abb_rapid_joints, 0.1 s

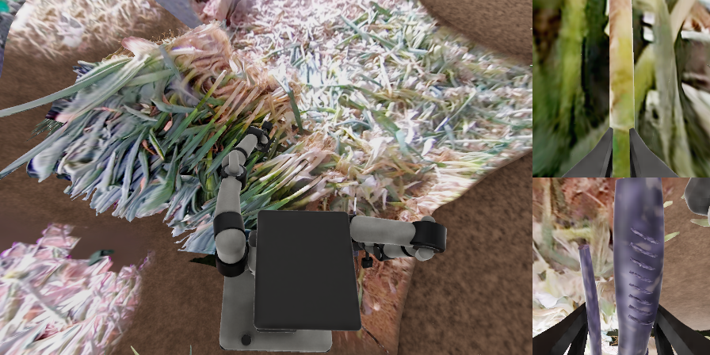R joints -3 131 -70 -140 -117 19 -7, 172 -351 299, 46 8 -88, -18 98 0, 47. L joints -71 1 -77 -31 85 45 -3, 602 81 354, 37 -14 -92, -38 -92 -1, 11. Camera -199 39 1558, 46 1 -89, 3 -100 0
T_ROB_R: MoveAbsJ [-2.8,130.6,-69.8,-140.2,-117.0,19.2,-7.2], vmax, fine, tool0;
T_ROB_R: g_MoveTo 46.7;
T_ROB_L: MoveAbsJ [-71.3,1.2,-77.1,-31.4,84.7,45.0,-2.6], vmax, fine, tool0;
T_ROB_L: g_MoveTo 11.3;

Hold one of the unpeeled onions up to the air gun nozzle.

T_ROB_R: g_MoveTo 2.2;
T_ROB_L: MoveAbsJ [-76.1,3.6,-77.5,-36.2,89.2,48.7,-2.0], vmax, fine, tool0;
T_ROB_L: g_MoveTo 8.2;
